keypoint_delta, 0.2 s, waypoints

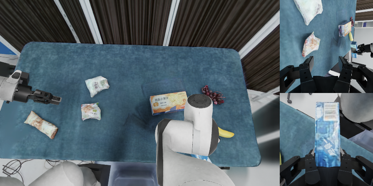R 236 763 46, 18 92 -35, -88 0 -47, 43. L -390 698 241, 83 55 -7, 55 -83 -5, 53. Camera 868, -1 93 37, 100 1 0

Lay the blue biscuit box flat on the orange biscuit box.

R500499503506499505498500500 L494503502504495497500503498
